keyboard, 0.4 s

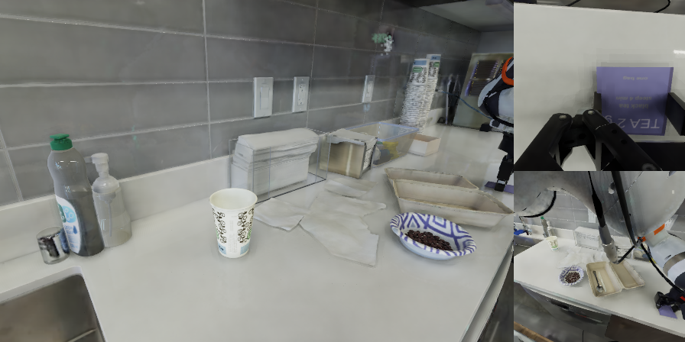R 776 337 777, 0 100 0, -73 0 -68, 64. Camera 345, 1 36 93, 100 -2 0

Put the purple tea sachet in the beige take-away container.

> d1 x1
